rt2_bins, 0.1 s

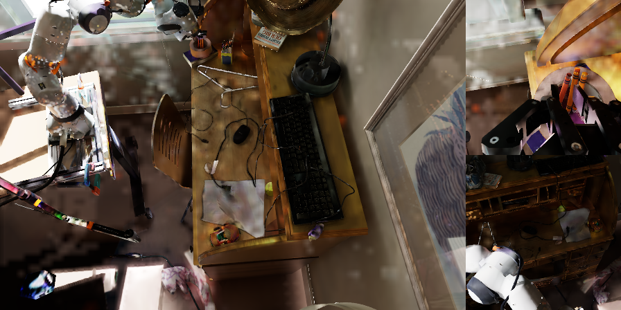R 666 333 104, 18 43 -88, 93 -38 0, 22. Camera 497 -978 1320, 12 43 -90, 96 -28 -1

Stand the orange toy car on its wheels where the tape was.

0 127 126 133 128 128 128 187
